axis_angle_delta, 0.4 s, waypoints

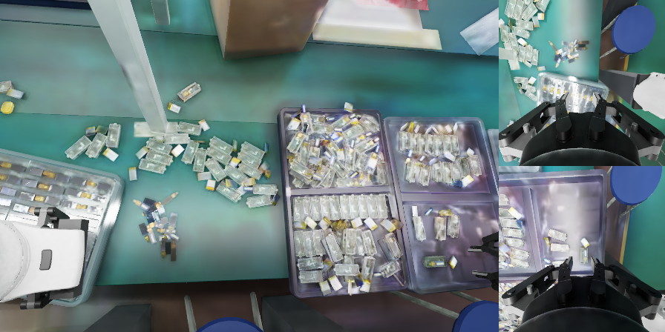R 262 -587 115, 0 0 -100, -100 0 0, 40. L 311 247 173, 0 -1 -100, -100 0 0, 50. Camera 329 23 720, 24 -15 -96, -3 -99 15

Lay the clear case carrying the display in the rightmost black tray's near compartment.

right position: -0.6 0.8 0.6; rotation: -0.96 -0.09 -0.27 0.3; gripper: 4.0
left position: 0.0 0.0 0.0; gripper: 5.0
